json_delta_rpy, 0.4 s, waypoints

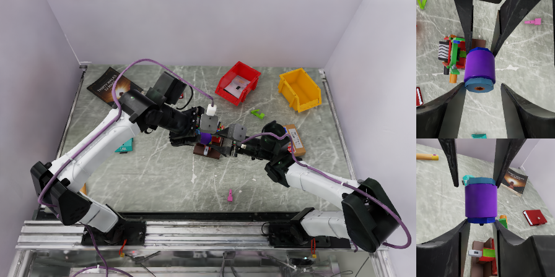R 240 -4 222, 23 97 -1, 90 -21 39, 32. L 233 46 254, 10 -68 -72, -97 10 -23, 47. Camera -200 28 953, 52 -3 -85, 0 -100 3

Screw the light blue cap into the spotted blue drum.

{"right": {"position": {"x": -0.7, "y": 0.2, "z": 0.0}, "rotation": {"roll": 0.0, "pitch": -0.1, "yaw": 0.3}, "grip": 0.00}, "left": {"position": {"x": 2.5, "y": -0.7, "z": 1.8}, "rotation": {"roll": -0.3, "pitch": -0.8, "yaw": 0.2}, "grip": 0.42}}
